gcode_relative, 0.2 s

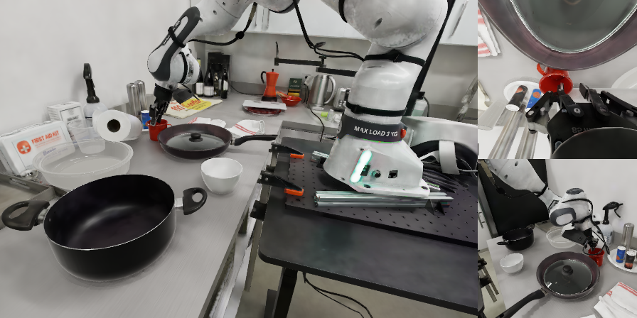R 732 -285 96, 34 3 -94, -7 100 1, 43. Camera 165 563 432, 19 -87 -46, -97 -25 7

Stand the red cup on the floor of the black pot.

G91 G1 X5.8 Y0.9 Z-14.1 A0.0 B0.2 C-0.1 S36.8
